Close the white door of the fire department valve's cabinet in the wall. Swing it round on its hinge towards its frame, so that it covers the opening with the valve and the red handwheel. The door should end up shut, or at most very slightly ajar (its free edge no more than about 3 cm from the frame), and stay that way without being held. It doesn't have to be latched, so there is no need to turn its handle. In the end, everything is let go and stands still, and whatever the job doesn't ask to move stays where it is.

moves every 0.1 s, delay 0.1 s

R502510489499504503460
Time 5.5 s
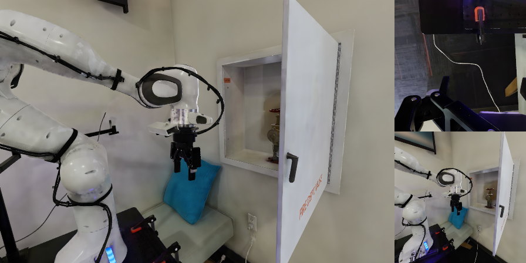C511 R491568394492599489444505582089e387475360

R504521479499508507460
R506530469498512510460
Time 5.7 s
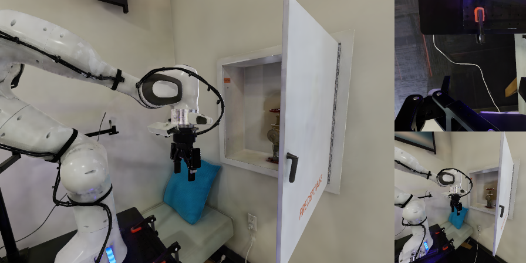C511 R491570393490599489445504583075e388474360

R510534462499514510460
R514534459499514509460
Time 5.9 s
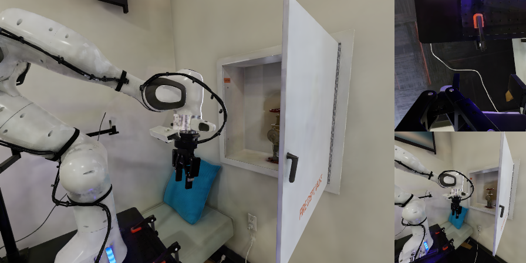C511 R491575388483598490450501587055e392472362

R517531459500513508460
R519527457501512507460
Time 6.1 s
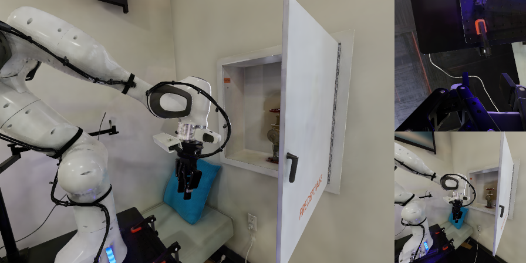C511 R491580383478597492457498590034e397469365

R521525456503510506467
R522524454504509505477
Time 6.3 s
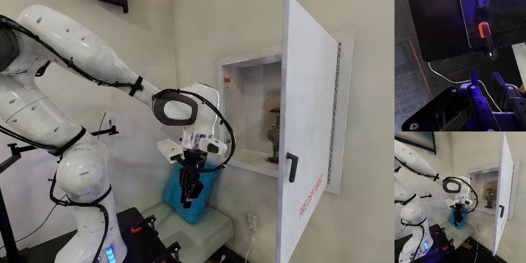C511 R493584378474597495463495593014e403467366

R523522453505508503487
R524520453506508503500
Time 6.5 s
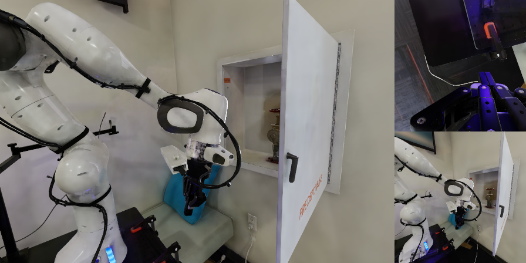C511 R495588371472596499467492594000e408466367

R524518454507508502500
R526515455509507501500
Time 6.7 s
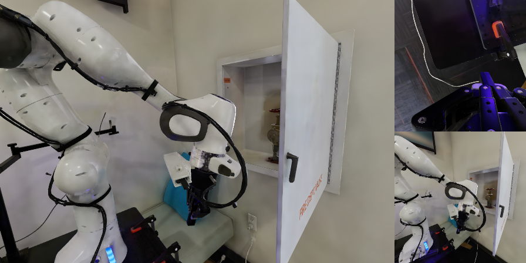C511 R497591365471596503471488595000e413465368

R529513454510507500500
R530512454510507499500
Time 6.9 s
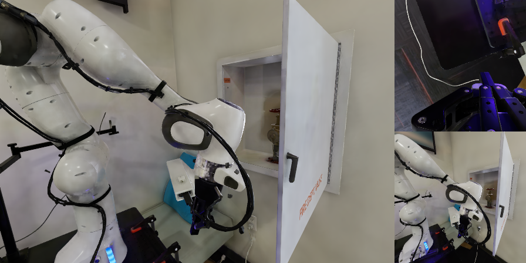C511 R500593359471595509475483595000e419465368

R533509453511506498500
R535507453511505498500
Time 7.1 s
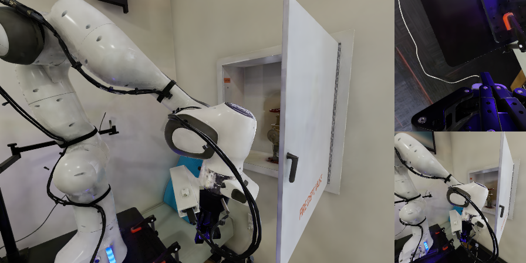C511 R503594353472595516479477595000e425464369

R536506454511505498500
R539504456512504497500
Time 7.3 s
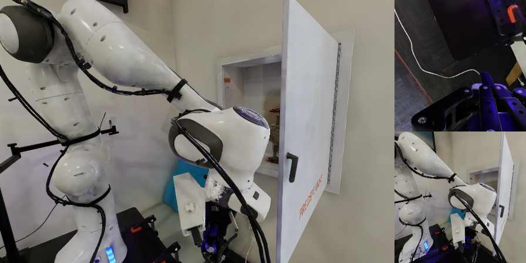C511 R508595347475594523481472594000e433465370

R540501459513503497500
R542499461513503497500
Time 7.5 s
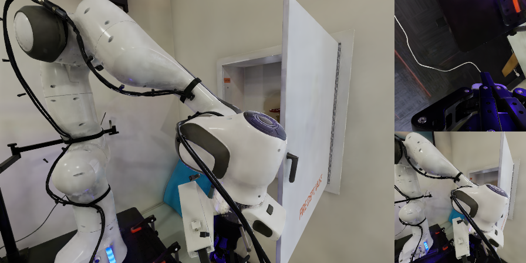C511 R513595342478593530483466592000e441466371

R546498466513502497500
R549498471514502497500
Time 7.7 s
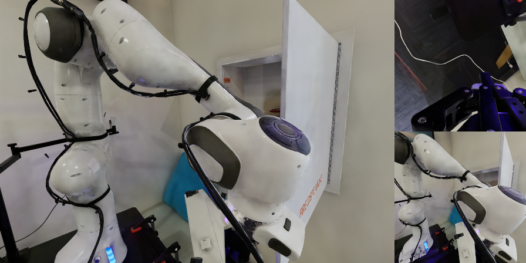C511 R518595337481591537485460590000e449469372

R551498475515501496500
R554499484515501495500
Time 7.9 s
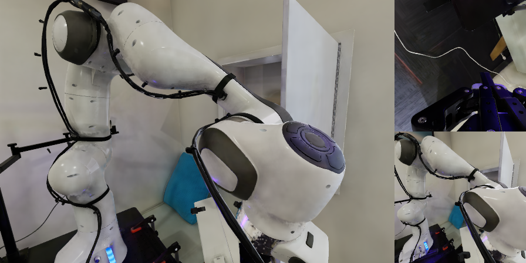C511 R525594334484588544486454587000e458472372

R556499490516501494500
R556499496516501494500
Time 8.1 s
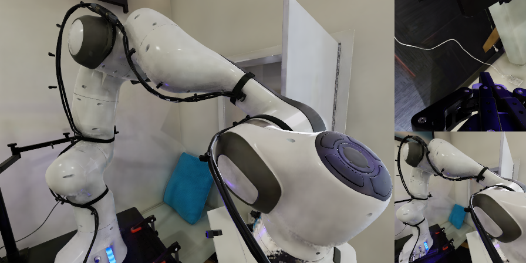C511 R532594333488585551485448584000e465476370

R555498503516500493500
R554498508517500493500
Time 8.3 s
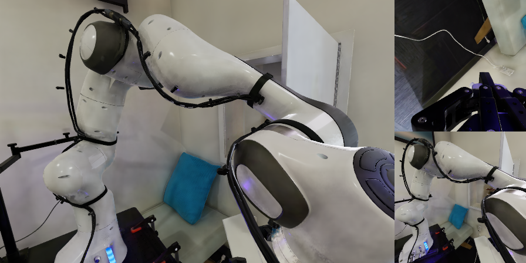C511 R539594334491581558485442580000e471481368

R552497512517500492500
R549496517517500492500
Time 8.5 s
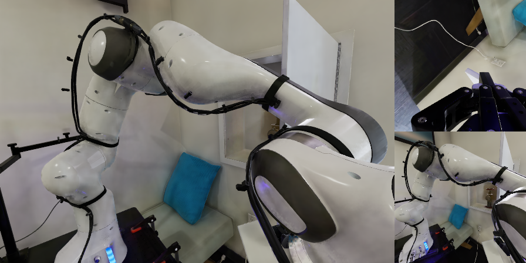C511 R547594336495576564483436575000e475485366

R546494522517500491500
R543493525516500491500
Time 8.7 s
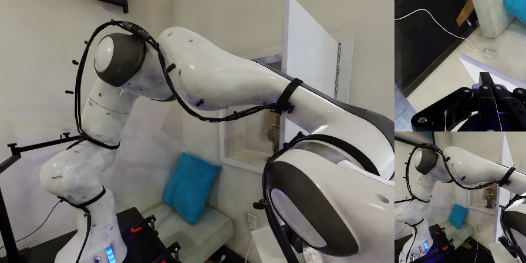C511 R553593340498571570481431570000e478488364

R538490530516500491500
R533489534516500491500
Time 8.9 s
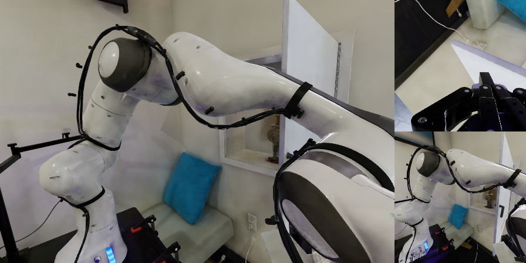C511 R559593345501566576479426564000e480490363

R529487536516500491500
R522486539516500491500
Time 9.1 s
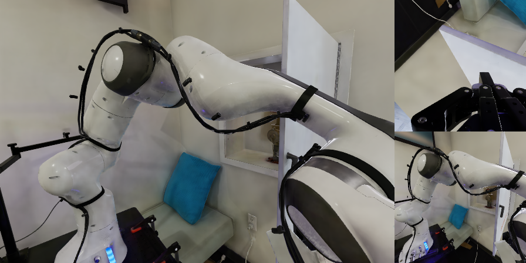C511 R563592351504560580476423559000e481491363

R517484541516500491500
R512483542516501491500
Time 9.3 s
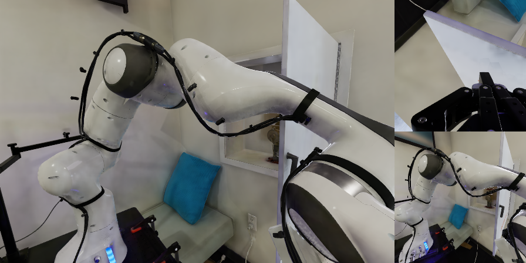C511 R566590357506553584473420553000e481492363

R504482543516501492500
R497481544515501492500
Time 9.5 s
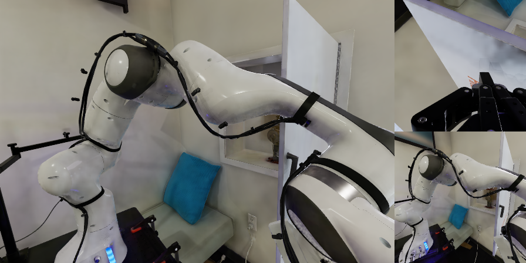C511 R568589364507547588470417547000e482492363

R493479545515501492500
R489476548514500492500
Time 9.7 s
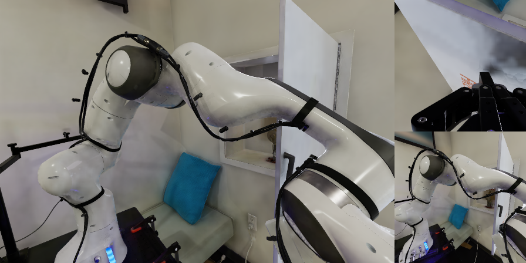C511 R568588370509541591468415542000e481492364

R487474549513500492500
R486473549512500493500
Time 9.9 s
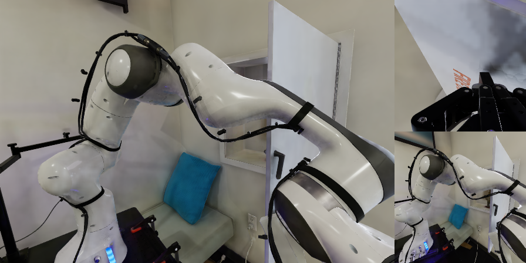C511 R567586377509535593465414536000e480490365

R486473550511500493500
R486474551510500494500
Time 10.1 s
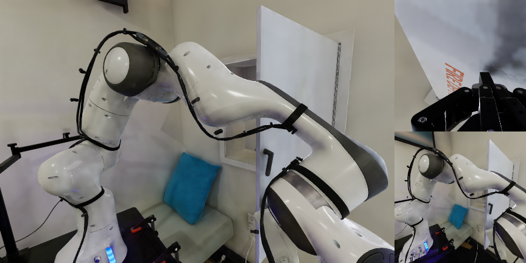C511 R565584384509530595462413531000e479489366

R487476551510499494500
R488477551509499495500
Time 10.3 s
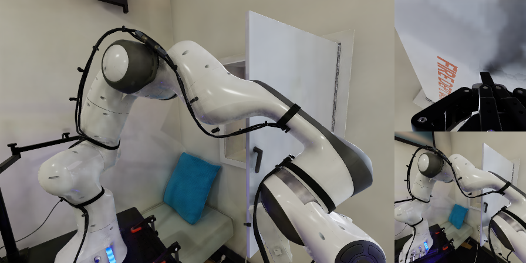C511 R564581391509525596460412526000e478487367

R490479551508499495500
R491480549507499495500
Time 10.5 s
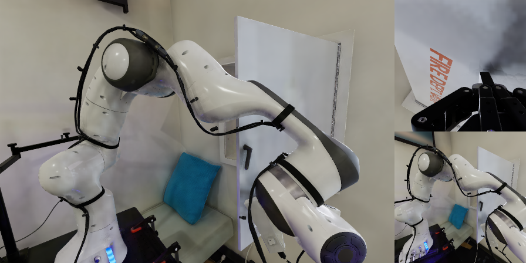C511 R563579398508521598458412522000e477486369

R493481549506499495500
R495482549505499496500
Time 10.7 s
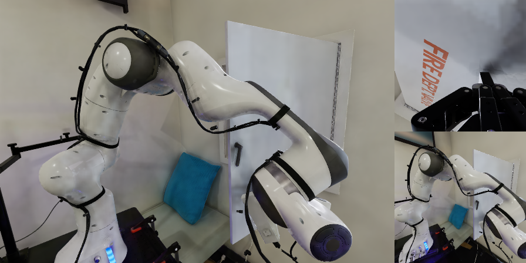C511 R562577406506517598456412518000e476485371

R496483549504499496500
R499485549503499496500
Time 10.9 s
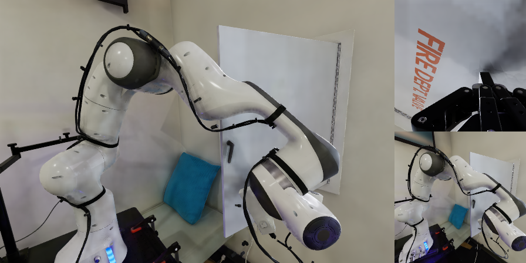C511 R562575413505514599455412514000e476484373

R501486549502499496500
R502487549502499497500
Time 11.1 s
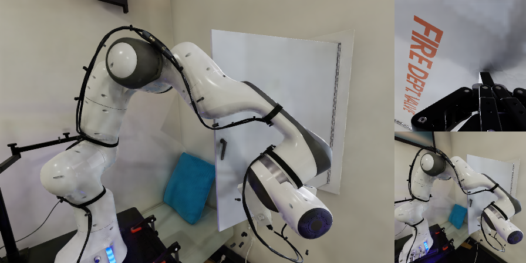C511 R562574420503512599454412512000e476484375

R504488549501499497500
R505489549
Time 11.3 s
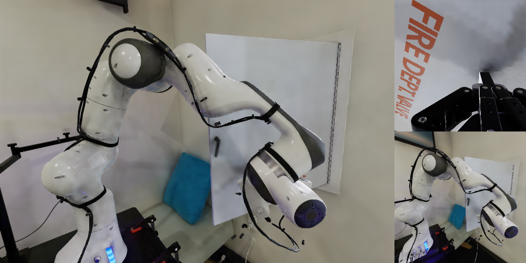C511 R562573428501510599453412510000e476484377

R506489548500499498500
R508489548
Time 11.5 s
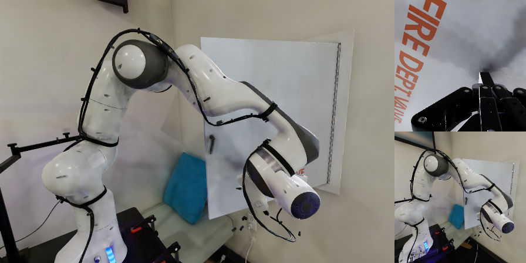C511 R562572435500510600452413509000e476483379

R511489548500499498500
R514489547499499498500
